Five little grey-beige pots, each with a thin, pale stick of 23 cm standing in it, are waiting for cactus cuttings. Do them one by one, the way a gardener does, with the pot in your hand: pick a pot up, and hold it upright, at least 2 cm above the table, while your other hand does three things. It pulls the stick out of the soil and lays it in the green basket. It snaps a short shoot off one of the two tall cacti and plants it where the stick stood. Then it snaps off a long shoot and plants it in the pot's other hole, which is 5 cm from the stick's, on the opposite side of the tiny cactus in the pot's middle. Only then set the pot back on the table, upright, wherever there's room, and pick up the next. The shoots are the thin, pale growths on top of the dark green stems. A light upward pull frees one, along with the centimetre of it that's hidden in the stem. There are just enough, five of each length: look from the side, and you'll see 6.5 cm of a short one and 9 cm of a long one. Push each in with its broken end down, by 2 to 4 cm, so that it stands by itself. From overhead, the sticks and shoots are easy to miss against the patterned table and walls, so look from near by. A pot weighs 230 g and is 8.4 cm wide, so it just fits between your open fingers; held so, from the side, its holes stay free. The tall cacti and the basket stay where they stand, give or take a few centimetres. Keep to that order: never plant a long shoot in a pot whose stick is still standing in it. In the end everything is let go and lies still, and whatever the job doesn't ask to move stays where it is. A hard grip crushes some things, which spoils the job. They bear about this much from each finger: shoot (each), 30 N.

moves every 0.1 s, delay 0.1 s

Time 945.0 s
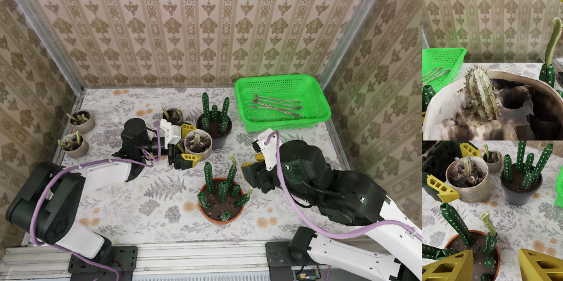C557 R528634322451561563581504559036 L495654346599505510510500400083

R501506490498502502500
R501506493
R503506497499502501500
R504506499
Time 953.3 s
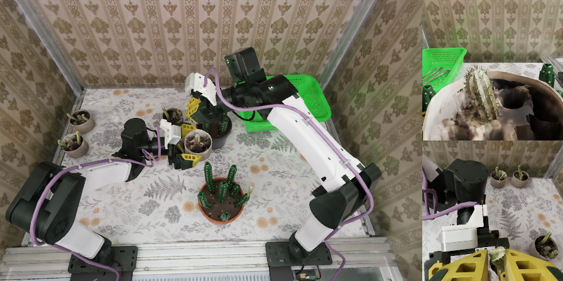C557 R486622351413549508502489599011 L495654346599505510510500400083

R504531496496496496500
R504529498497497496500
R503527498497497497500
R503522499498498497500
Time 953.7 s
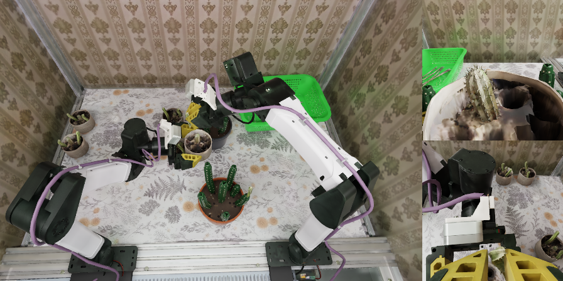C557 R486626350414550504499491600011 L495654346599505510510500400083

R504519499498499497500
R504517500498499497500
R504518499498499497500
R504518499498499497500
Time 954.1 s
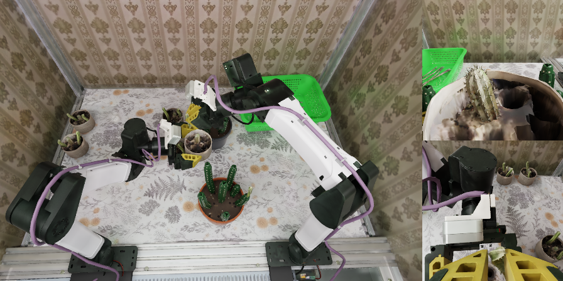C557 R486627350414550503498490599011 L495654346599505510510500400083

R504515499498500498500
R502508499
R501502500
R500498499
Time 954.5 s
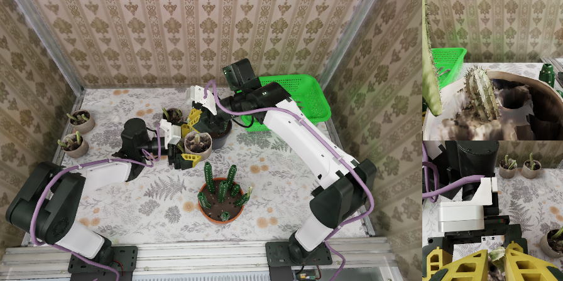C557 R487632350415552502498493600011 L495654346599505510510500400083

R501497499
R501497499
R501498499
R501498499
R501498499
R501497499
R501497499
R501497499
R499499496499499500500
R498501493
R497503491499498499500
R496504490498497499500
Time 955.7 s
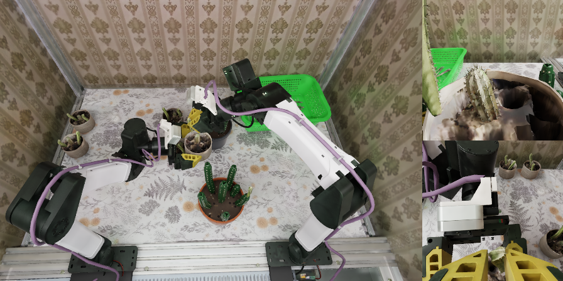C557 R487632350415552502498492600011 L496654346599505510510500400083

R495504490498497499500
R495505489498497499500
R495505490498497498500
R495504491498498499500
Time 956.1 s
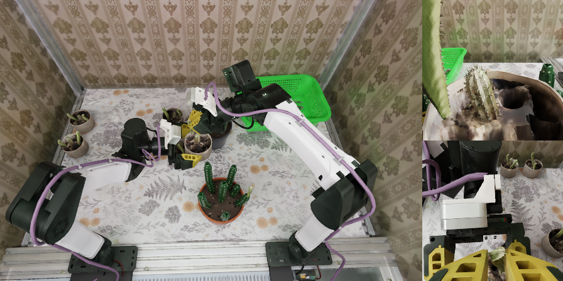C557 R487633349415552501497493600011 L496654346599505510510500400083

R496502493
R496502493
R496502493
R496502493
R497502494
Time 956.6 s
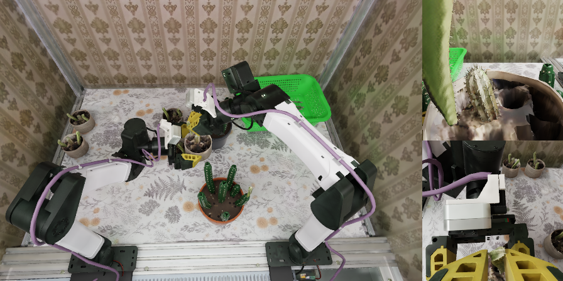C557 R486633348415553500496493600011 L496654346599505510510500400083

R499501497
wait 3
R500508500498500498500
R500514500496500497500
R500519501495500496500
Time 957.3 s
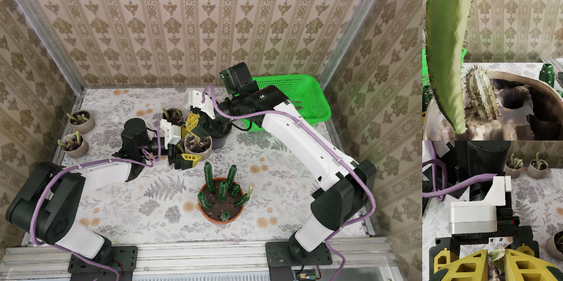C557 R486634347415553499495494600011 L496654346599505510510500400083

R499521501494500496500
R499522502494500496500
R499523503494500496500
R498524504494500496500
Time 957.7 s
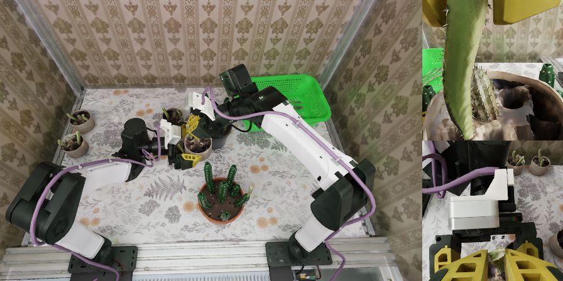C557 R486636347416554498495495600011 L496654346599505510510500400083

R498523505494500496500
R497524505494500496500
R497526504493500495500
R497526504493500495500
R497526504493500495500
R497526504493500495500
R497526504493500495500
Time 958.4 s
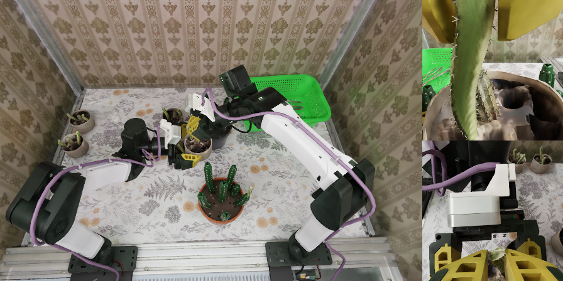C557 R486637347416554498495496600011 L495655346599505510510500400083

R498523504494500496500
R500517501495500496500 L500497501
R501508499498500498500 L500497501
R502500498 L500497501
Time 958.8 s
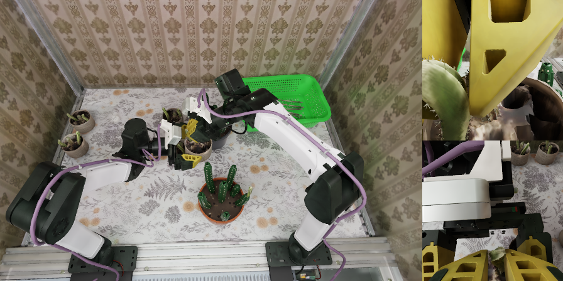C557 R485643348418557494494502600011 L496655345599506509509499400083

R502498499 L500497502
R501498499 L499497502
R501498499 L499497501
R501498499 L500498501
R501498499 L500498501
R501498499 L500497501
R501498499 L500497501
R501498499 L500498501
R501497499 L500498501
R501497499 L500498501
R501497499500500500510
R501498500500500500510
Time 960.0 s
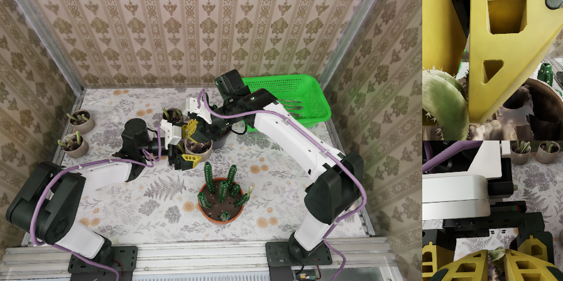C557 R485644348418557494494502600012 L496655345599505509509500400083

R500497500501500500507
R499495503
R498494504503500502500 L500503500
R498494504503500502500 L500503500
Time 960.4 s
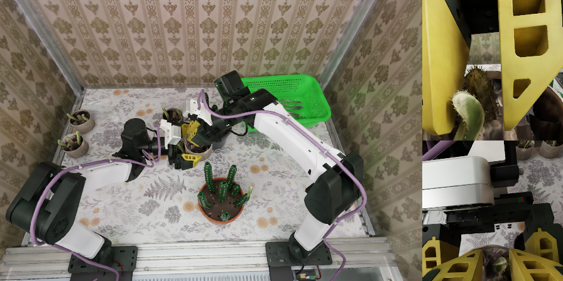C557 R486645347419559493494505600020 L496654345599504509509502400083

R506484504503500502500 L500503500
R513474504503500502500 L500502500
R523460503 L500502500
R531449501502501501500 L500502500
R535457489503502500500 L500502500
R536471473503502497500
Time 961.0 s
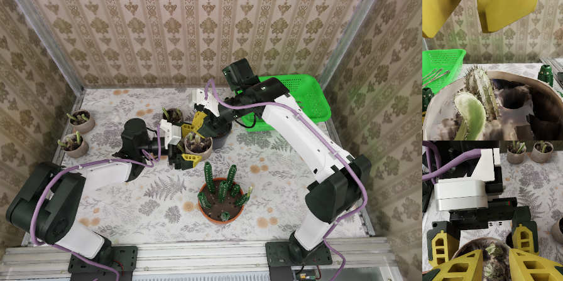C557 R491635349419559497496500600020 L496654345599504509509501400083

R532484467503501496500
R531495467504503495506
R531505470504505493506
R531510472503506492500
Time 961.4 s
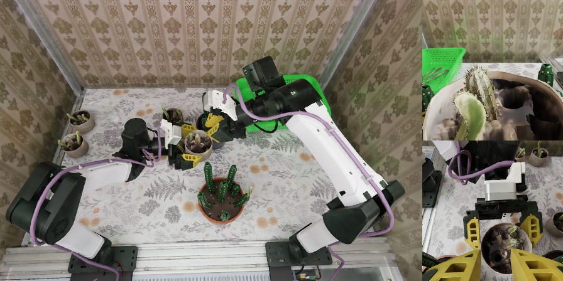C557 R501626338420560502498494600024 L496655345599505509509500400083

R530510473505505494500
R528511472505505495500
R527513472505504496500
R525510472505504498508
